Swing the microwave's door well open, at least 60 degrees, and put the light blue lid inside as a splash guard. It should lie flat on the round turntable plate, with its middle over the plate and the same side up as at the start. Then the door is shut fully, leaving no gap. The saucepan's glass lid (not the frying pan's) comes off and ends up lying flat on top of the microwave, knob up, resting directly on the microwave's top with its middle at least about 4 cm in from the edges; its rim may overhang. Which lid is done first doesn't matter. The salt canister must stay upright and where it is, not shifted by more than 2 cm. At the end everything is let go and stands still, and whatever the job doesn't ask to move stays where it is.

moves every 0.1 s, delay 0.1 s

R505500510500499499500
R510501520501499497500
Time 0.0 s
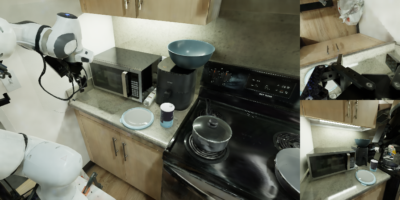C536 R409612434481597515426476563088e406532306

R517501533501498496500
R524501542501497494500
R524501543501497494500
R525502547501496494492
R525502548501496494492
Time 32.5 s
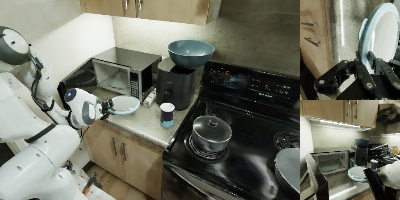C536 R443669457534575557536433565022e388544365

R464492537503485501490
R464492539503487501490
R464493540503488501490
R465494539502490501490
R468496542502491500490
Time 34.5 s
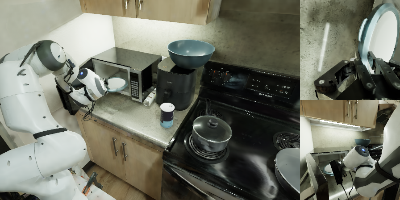C536 R425667517517573567514431571022e402559389

R507507555502501503490
R508507553502501503490
R510507554
R510507554
R508506551
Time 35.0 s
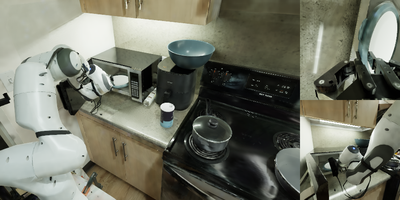C536 R432668533517573566516431571022e411567397

R503505542
R500507537500499502490
R495509532498499503490
R491510530497499504490
R489509527498499504490
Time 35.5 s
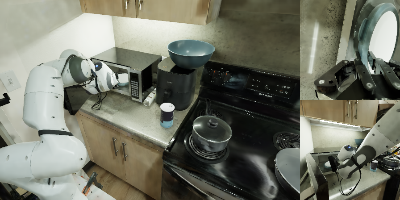C536 R438670544518574565516432572022e415576402

R490508524499499503490
R491508521499500503490
R492508519500500503490
R494507518500500504490e493525508
R495506518500500504490e491525508
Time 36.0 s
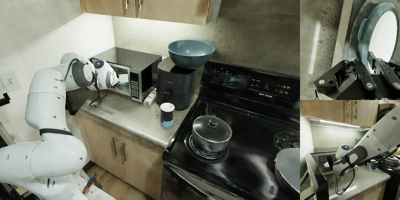C536 R438672549517576563515435574022e415582404

R494505516500500503490
R489504514
R487503511
R488503508
R489503506
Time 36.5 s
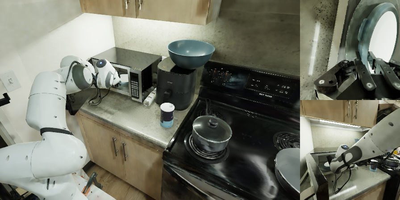C536 R439673552516577562516436575022e413586406

R489502505501501503515
R490502505500501502515
R493501503500500501515
R497501502500500501509
R501502500
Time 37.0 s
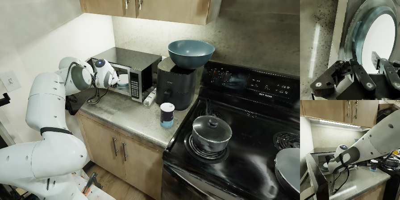C536 R436672553515576563517435574037e412588406

R503503498
R503502498
R503501499
R502500499
hold
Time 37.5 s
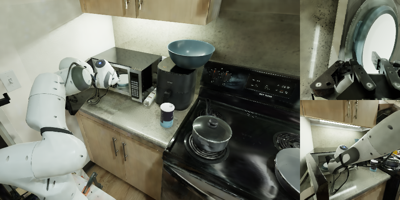C536 R437673553515576563518435574037e412589406

hold
R498500499
R498500499
R498500499
hold
hold
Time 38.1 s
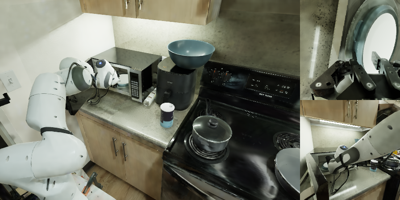C536 R437673553515577563518436574037e412589406

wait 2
R500498500
R500498500
R500498500
R500498500
hold
R498491490
R496483481
R493474467
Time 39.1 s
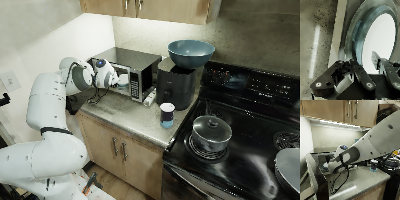C536 R437672553514576563518436574037e412587406

R490466456e476442473
R487462447e472436466
R487460442498501500500
R489458441496502500500
R494457442495502500500
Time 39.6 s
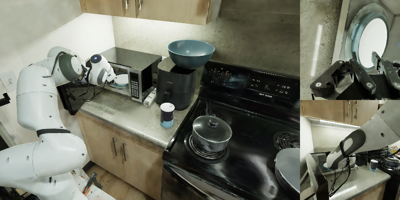C536 R432660543513576563517435575037e407572399

R499470454496502500500
R501484466496502501500e489472476
R504496477497502500500e491485486
R505503485498502500500
R504504490
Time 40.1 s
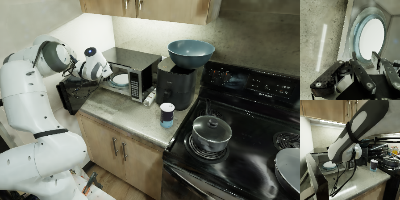C536 R430649533513578561517438576037e403559390

R504503493
R503500495
R501498498
R500497499
R499498500
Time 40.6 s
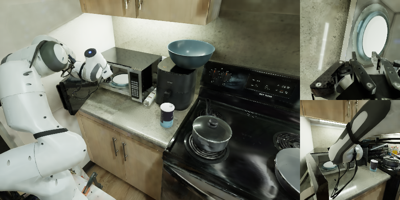C536 R431651530514579560518439577037e402559389

hold
hold
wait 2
R493491491497495498491
R486482481495490495491
R476471467492484493482
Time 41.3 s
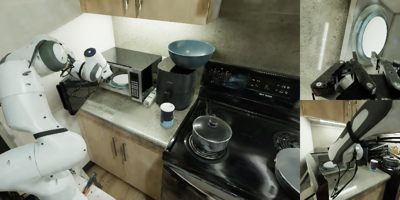C536 R430650529514579560516439577031e402557387

R470462456490480491489
R466459450488477491482
R465459447488476491491e506458447
R464463448488476491487e508463450
R463466450488476491495
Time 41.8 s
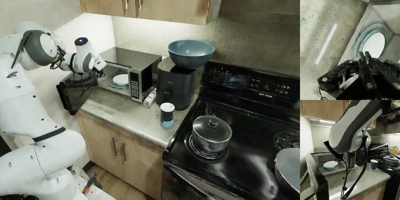C536 R419636517508584553490447584007e402545374

R464472456489477491493
R467474462489478492500
R476479471492482493500
R477480475492483493500
R476480476492482492500
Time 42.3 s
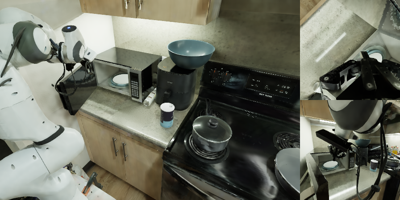C536 R404626502501590543463460584000e406537361

R479482481493484492500
R476479482494484492500
R474477483493483492500
R477478486494485493500
R473478489494484492500
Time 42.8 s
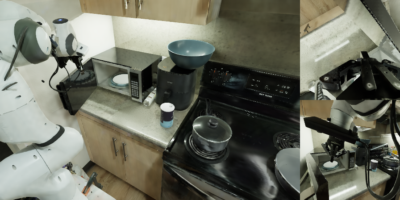C536 R393621493497594533443471577000e409534356

R470480492494484492500
R470482495495485492500
R466486501496486492500
R463489506496487492500
R462493511496488492500e464515519
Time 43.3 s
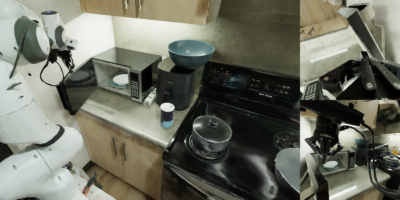C536 R379616486494597524427479566000e408534355

R459502517496490493500e457520525
R458510522496491493500
R463514524497492493500
R476526523499495493500
R486537521500497494500
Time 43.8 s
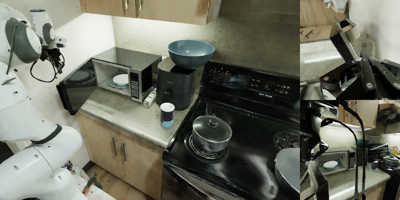C536 R363617485494598517418485555000e399537359

R494534518500499495500
R506532517502500496500
R515529516503501497500
R531521512504501498500
R543513508504501498500
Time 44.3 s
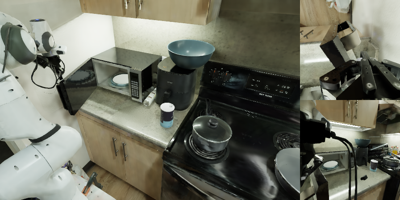C536 R362629487497599515416490553000e394541362

R551505506505500498500e512492493
R555500503506500498500e517489489
R554497501506500498500
R551497501506499498500
R550497502507499497500
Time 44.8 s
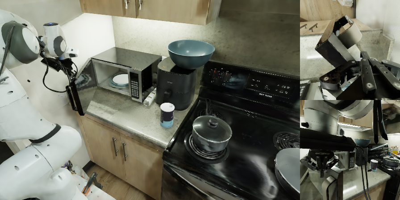C536 R380631487498598518416488553000e398538361

R550497505507498496500
R551497508507498495500
R552496511507498494500
R553496514507499494500
R554496518507499493500
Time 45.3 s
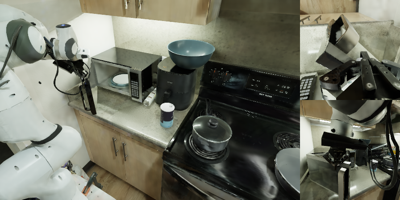C536 R396631488498597523415486551000e404536358

R554496522507499493500
R553496524507499493500
R552496528506499493500
R552497531506499492500e486512520
R550498535506500492500e482515525
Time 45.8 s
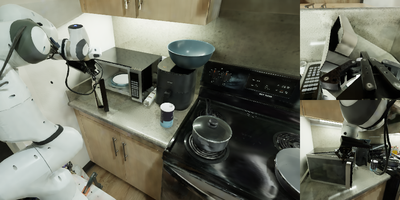C536 R412631491501596527414487549000e408535359

R549498541506500491500
R548498546506500490500
R547499548506500489500
R546500552506500489500
R544501553505500489500
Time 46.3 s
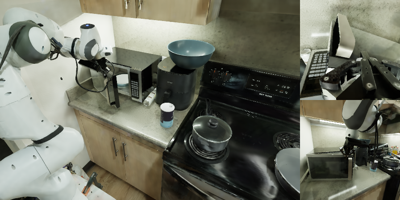C536 R429630499504594533413487548000e405539365

R541501553504500490500
R532502545503500491500
R526503541503500492500
R521503537502500493500
R518503535502500494500e492527530
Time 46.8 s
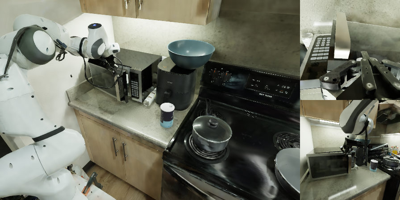C536 R440629510510593536412491547000e404544374

R518502532502500494500e493526528
R516503529501500494500
R516503526500500494500
R515502523500500495500
R514502522500500495500
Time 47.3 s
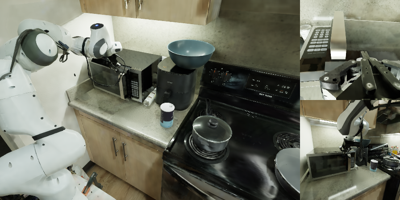C536 R444629517513591538412493546000e402549380

R514502521500501496500
R513503520500501496500
R510503518500500496500
R508504516500500497500
R506504514
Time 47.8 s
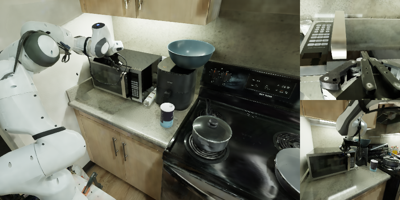C536 R446629520514591539412494547000e402552382

R506504512
R506504512
R506504511
R505503511
R503502509
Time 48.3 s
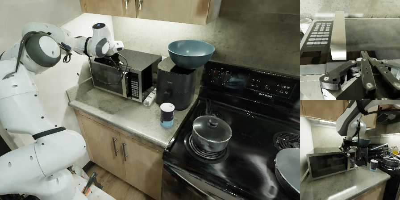C536 R447630521515591539412495547000e402553384

R501500506
R502497505
R503496505
R504496505
R504496505
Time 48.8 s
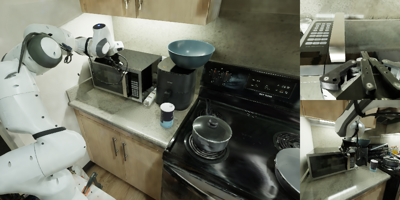C536 R447631522515592537411496546000e402554385

R504496505
R504496505
R504496505
R504496505
R504496505
R504490491
R504483478
R503482476
R506479463
R507480451
R506484443500501500500
R511490439499501501514
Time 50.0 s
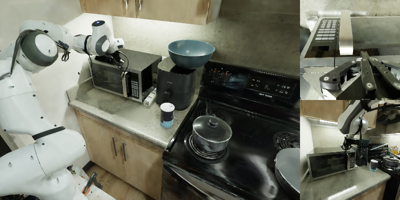C536 R451624517518590539412498547000e402550380

R515497438499502502508
R518503441499502503506
R522508443499503503504e519471458
R522510445499503504506e520474460
R521512448499502503500
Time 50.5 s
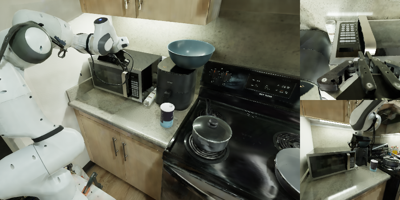C536 R460619504521590538413499549010e405541370

R521513450499501503505
R521515450499501503507
R520516451499501504505
R519518452499501504506
R517520453499501505506
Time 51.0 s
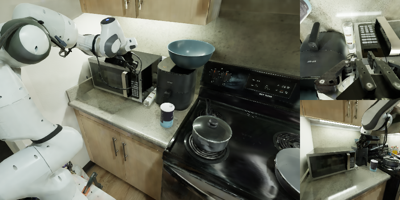C536 R477616489525589537416501554021e411535360

R514523455499501506505
R512527456499501507507e519490473
R512533457499501507507e506494482
R514534458498500505505
R517532458497501503506
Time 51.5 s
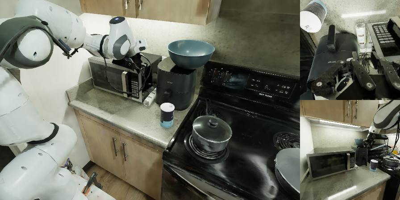C536 R489614476524589538418498557034e418531351

R520530456496502502506
R520530455496502501506
R520531454496502501506
R520532452496502501506
R519532453495502501506
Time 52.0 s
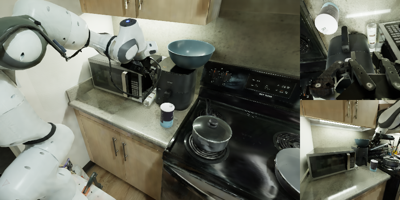C536 R502613465525589538420497560043e417531349

R520532453495502502506
R520533453495502502506
R518534453496502503505
R518535453496502503506
R518535453496502503506
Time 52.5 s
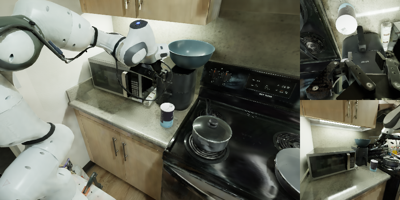C536 R516612453528589537422499563053e417531347

R517535454495502503500
R518536454495502503506
R519537454496503503506
R518538455496502504505
R519540456497502503500
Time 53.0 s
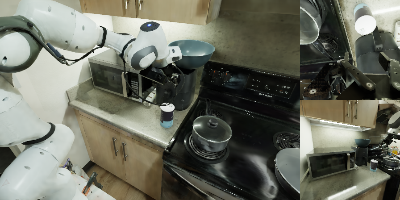C536 R529612440531588535425500566065e419530346

R520541458498502503500
R519543460499502503500
R519545462499502503508
R520547462500502503508
R519548464500501503506
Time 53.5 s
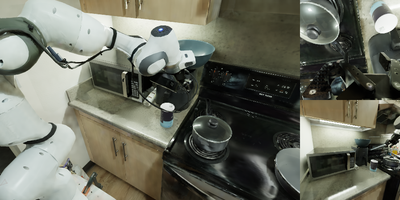C536 R543612427536587534429502570070e422530344

R519550465502501502500
R520552466503502501500
R518553468503502500500
R518556469503502499500
R517557470504501499500
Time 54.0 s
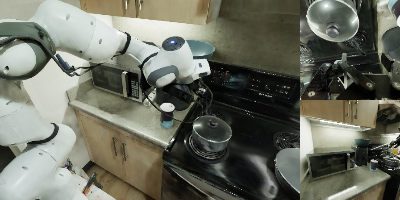C536 R557614415543582538432502573073e429530342

R514558473504501499500
R505556480
R501554483501500501500
R498552487501500502500
R497550488501499502500
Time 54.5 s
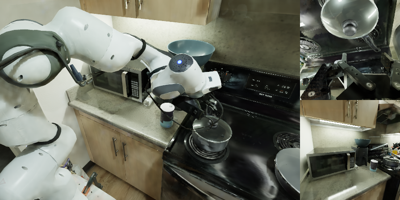C536 R568618406551575542435502576073e437531339

R495550490500499503500
R494548493500499503500
R492547496499499504500
R490546498499498504500
R489546498499498504500
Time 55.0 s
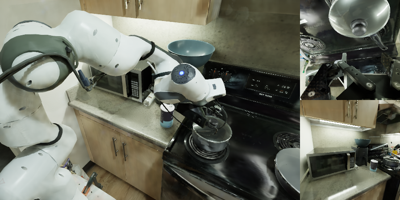C536 R573620401555572543437502577073e441532338

R489545498499498504500
R489545498499498504500
R486544500499498505500
R484544502498498506500e514505502
R482543503498498506500e512504502
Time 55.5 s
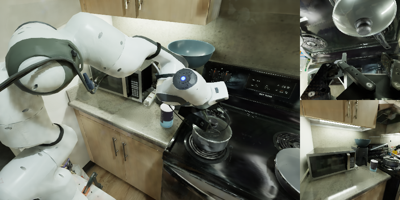C536 R576621400557570544437502578073e444532337

R481543505498498506500
R479544505497497506500
R479544504497497506500
R482540502497498506500
R487528499497499504500
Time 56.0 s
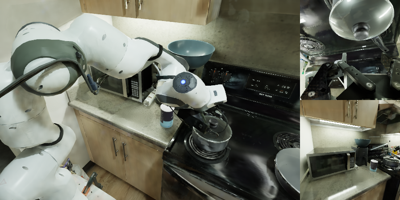C536 R574625401555571545436500577073e445533338

R493514498
R498503498
R500497499
R501495499
R500496499
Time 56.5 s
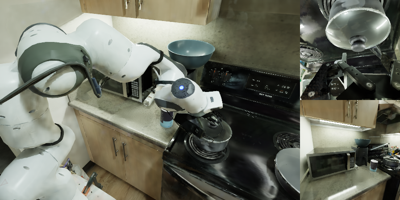C536 R571633401552574544436500576073e448534338

R500496499
R499496499
R499497499
R499498500
hold
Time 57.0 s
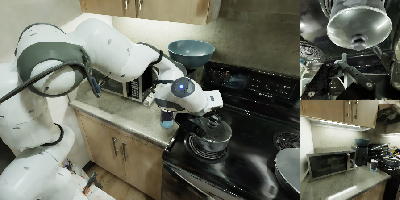C536 R572632401552573544435501576073e447534338

hold
hold
hold
hold
hold
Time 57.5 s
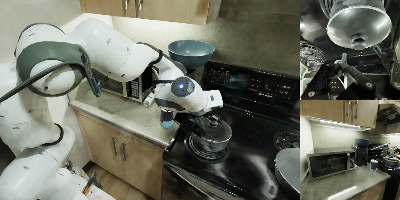C536 R571632401552573543436500577073e448534338

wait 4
R508511505
R515520510
R516522511
R521526513501501500495
R525525515502501499495
R526523516
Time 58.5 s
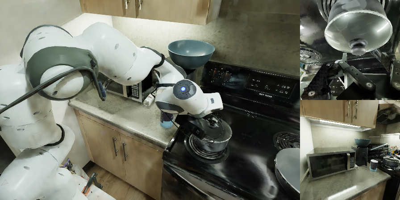C536 R572637402550575543435500576070e452535337

R526521515
R524518513
R521515511
R519513510
R518512509
